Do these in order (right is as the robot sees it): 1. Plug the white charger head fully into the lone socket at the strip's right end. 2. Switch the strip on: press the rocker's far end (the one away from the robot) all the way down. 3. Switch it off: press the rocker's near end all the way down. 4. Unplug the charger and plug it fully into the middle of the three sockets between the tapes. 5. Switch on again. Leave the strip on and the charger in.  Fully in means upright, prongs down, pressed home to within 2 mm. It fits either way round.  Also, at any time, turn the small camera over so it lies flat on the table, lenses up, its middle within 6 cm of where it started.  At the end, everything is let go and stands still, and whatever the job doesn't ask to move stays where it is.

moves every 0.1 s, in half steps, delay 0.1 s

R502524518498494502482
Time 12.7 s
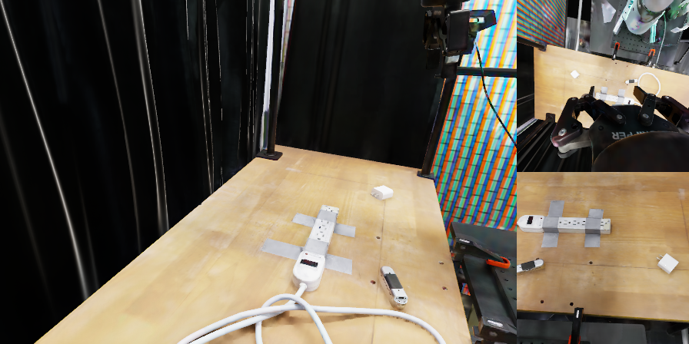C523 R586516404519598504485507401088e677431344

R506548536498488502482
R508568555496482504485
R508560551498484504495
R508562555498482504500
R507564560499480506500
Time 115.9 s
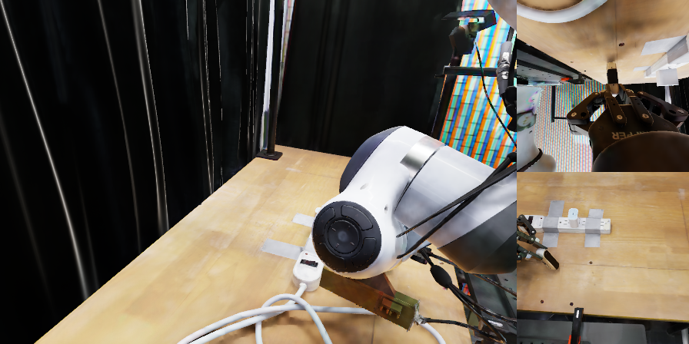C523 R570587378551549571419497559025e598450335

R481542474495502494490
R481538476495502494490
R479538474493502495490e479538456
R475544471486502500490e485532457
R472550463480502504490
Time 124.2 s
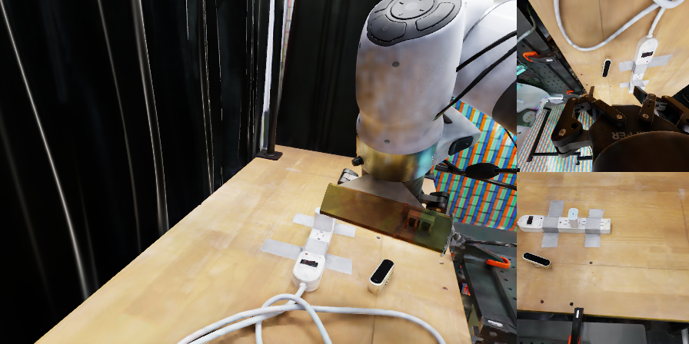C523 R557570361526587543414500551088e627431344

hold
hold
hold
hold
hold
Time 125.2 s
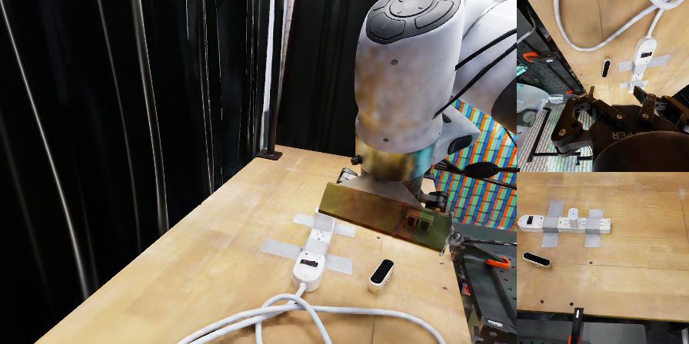C523 R557570361526587543414500551088e627431344

hold
hold
hold
hold
hold
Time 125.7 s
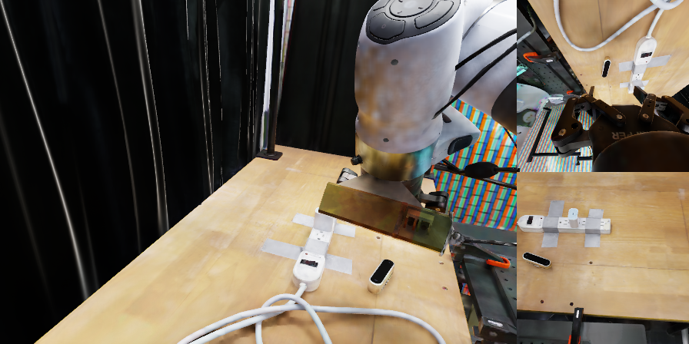C523 R557570361526587543414500551088e627431344

done
